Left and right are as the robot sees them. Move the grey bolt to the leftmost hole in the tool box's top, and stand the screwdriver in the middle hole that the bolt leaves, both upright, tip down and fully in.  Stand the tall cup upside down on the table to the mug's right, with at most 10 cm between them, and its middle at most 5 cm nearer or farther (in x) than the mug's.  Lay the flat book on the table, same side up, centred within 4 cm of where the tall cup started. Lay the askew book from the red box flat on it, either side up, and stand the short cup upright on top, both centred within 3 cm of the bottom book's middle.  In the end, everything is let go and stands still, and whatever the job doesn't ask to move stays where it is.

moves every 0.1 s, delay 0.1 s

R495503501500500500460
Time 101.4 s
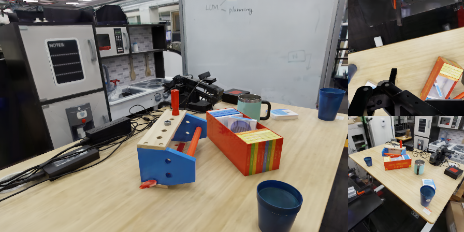C521 R611479368503600498418501443089e680413273

R490505502500501500460
R474513504500501500460
R459520507500502501460
R439530509500504501470
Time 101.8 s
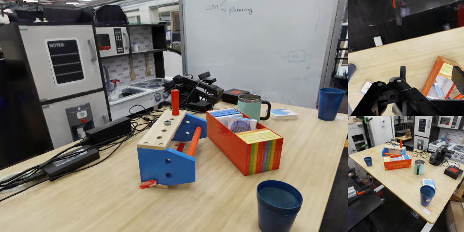C521 R608480369502600498418501443062e679411275

R426537512500505500479
R418541514500505500489
R413542515499505499500
R411540517499506499500
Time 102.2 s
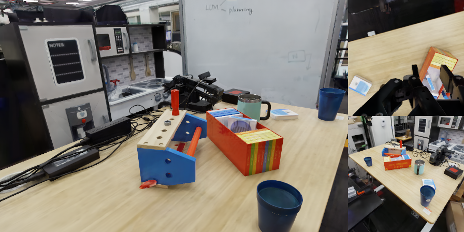C521 R589491371501600500416501445036e669404285

R408539518499506500500
R407539519498506500500
R406540519498506500500
R406540519498506500500
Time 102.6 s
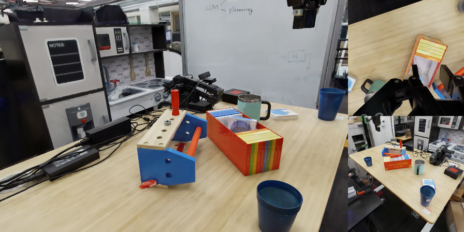C521 R566502375501600500414501449036e652398301

R405541519499506501500
R405542519499506501500
R407543519500506500500
R408545521500506500500
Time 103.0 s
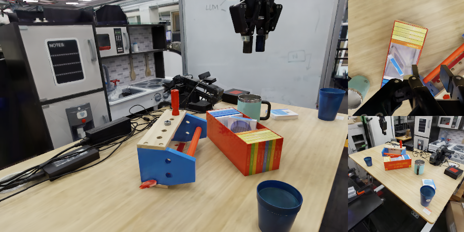C521 R541514379500600499412500453036e631400318

R408546522501506500500
R409548522501506500500
R410549522501506500500
R417548520501505500500
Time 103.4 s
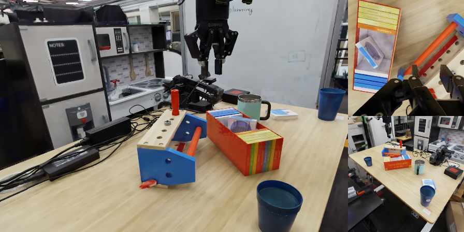C521 R518527382500600498410499457036e612410331

R423546520502505500500
R438541518502504500500
R451536516502504499500
R467527514502503499500
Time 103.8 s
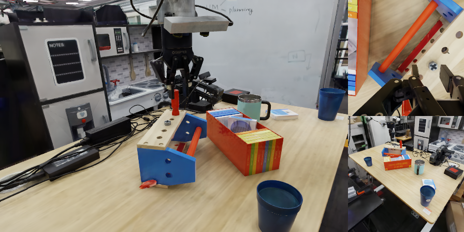C521 R498541385499600498408498460036e597424340

R479519512502502499500
R488508509502502499500
R493501508502501499500
R495497506503501499500
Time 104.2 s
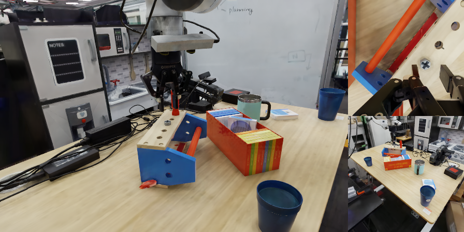C521 R492549387499600497408498461036e591431342

R497496505503501498500
R498496505502501498500
R499497504502501498500
R499498503
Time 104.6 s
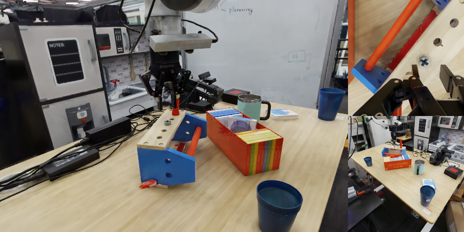C521 R492548388499600498408498461036e591432342

R500499502
hold
hold
hold
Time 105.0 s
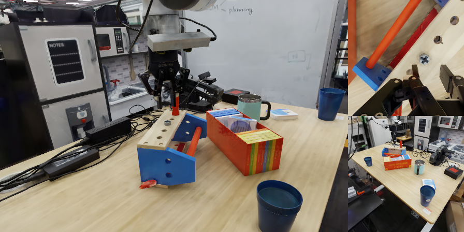C521 R491547388500600500408500462036e590432342

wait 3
R499502500
R498504500500502500500
R497511500
R496517500500504500500
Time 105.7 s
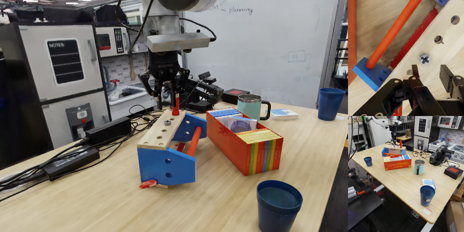C521 R491548388501600500407500463036e590433342

R496525500
R496531501
R497528501
R497523501
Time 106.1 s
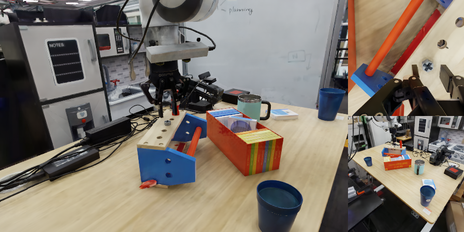C521 R492554388503600499406502465036e588436343

R496514501501500503500
R495506502501500503500
R495501502502500503500
R495499502502500503500
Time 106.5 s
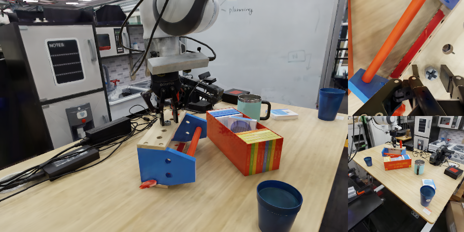C521 R492559388503600498406502465036e587438344

R495499502501500503500
R496500501501500503500
R498500501
hold
